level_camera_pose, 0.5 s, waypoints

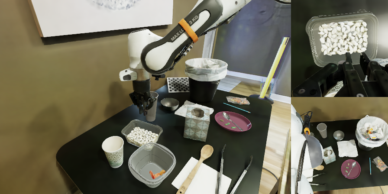R -25 380 570, 0 100 -1, 81 -1 -59, 22. Camera 562, -2 47 88, 100 4 0
R494595392500600499581499441022

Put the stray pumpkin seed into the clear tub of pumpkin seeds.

done
